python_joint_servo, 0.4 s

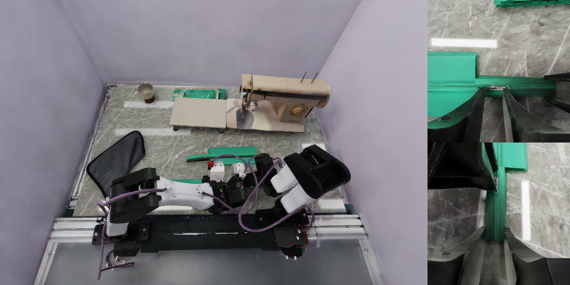R joints 19 90 3 45 -63 -37, 141 -108 18, 2 95 -31, 100 -3 -1, 25. L joints -83 115 72 -44 -48 -78, 139 -37 31, 74 4 -67, -4 -99 -10, 25. Camera -134 -8 861, 51 -7 -86, -9 -100 2
right.servo_j([0.336, 1.579, 0.044, 0.786, -1.095, -0.652])
right.gripper.move(0.025)
left.servo_j([-1.454, 2.007, 1.248, -0.769, -0.834, -1.353])
left.gripper.move(0.025)

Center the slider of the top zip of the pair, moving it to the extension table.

right.gripper.move(0.000)
left.servo_j([-1.449, 2.013, 1.256, -0.773, -0.840, -1.356])
left.gripper.move(0.024)
